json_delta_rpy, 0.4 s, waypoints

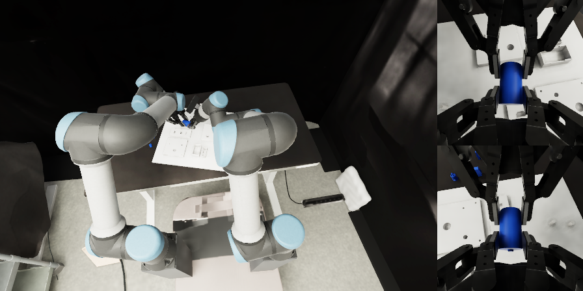R 597 97 103, 24 52 -82, 91 -41 1, 31. L 615 139 100, -23 -52 -82, -91 41 0, 31. Camera -170 -14 1076, 53 -2 -85, -7 -100 -2

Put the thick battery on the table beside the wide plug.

{"right": {"position": {"x": 0.0, "y": 0.1, "z": 0.5}, "grip": 0.53}, "left": {"position": {"x": 0.0, "y": 0.1, "z": 0.6}, "rotation": {"roll": 0.0, "pitch": 0.1, "yaw": 0.0}, "grip": 0.00}}
